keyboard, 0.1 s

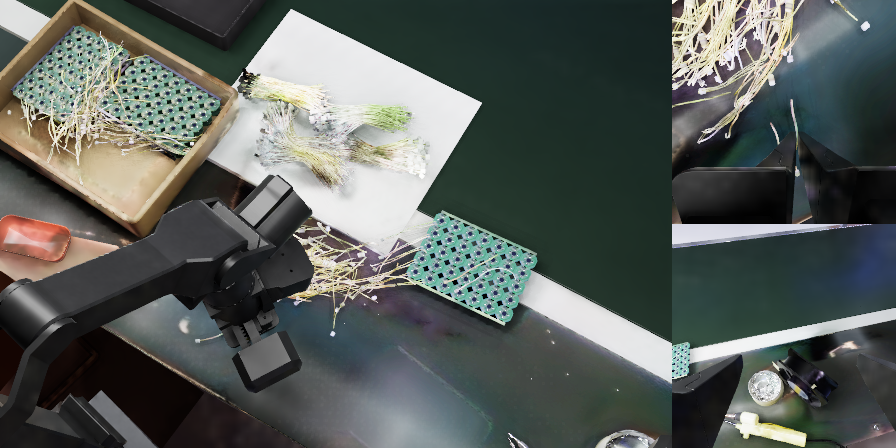R 319 691 80, 54 63 56, 72 -1 -69, 86. L -97 949 311, 9 100 3, 45 -1 -89, 1. Camera 975, 0 91 41, 100 0 0

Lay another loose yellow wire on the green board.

L> r6 x1
